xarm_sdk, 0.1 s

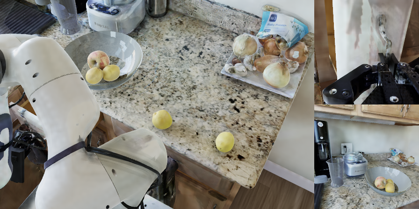R 142 492 -125, 89 2 -45, -45 -3 -89, 12. Camera -168 -206 846, 54 31 -78, 49 -87 0
arm.set_servo_cartesian([141.7, 491.8, -124.6, -116.8, -0.7, -88.1])
arm.set_gripper_position(117)

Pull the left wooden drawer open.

arm.set_servo_cartesian([93.8, 493.4, -123.9, -115.0, -0.3, -89.7])
arm.set_gripper_position(0)
